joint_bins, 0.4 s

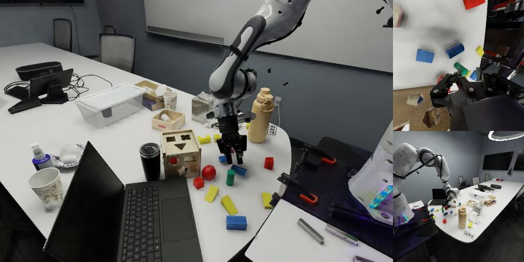R joints -24 45 18 -119 1 129 -88, 401 31 86, -51 32 -79, -81 10 57, 50. Camera 120 598 609, 54 -65 -54, -76 -65 2

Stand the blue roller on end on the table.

166 133 98 144 126 117 219 148
